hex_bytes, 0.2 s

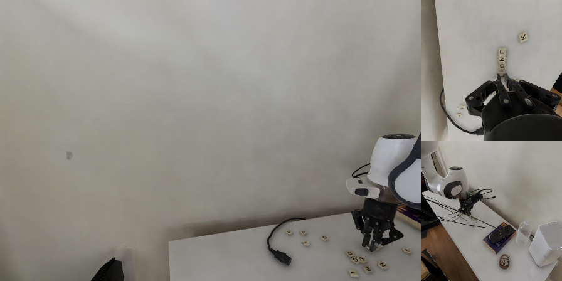R 480 506 544, -1 100 0, 40 0 -92, 17. Camera 529, 0 30 95, 100 1 0

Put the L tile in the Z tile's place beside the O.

81380482A800800800FFF
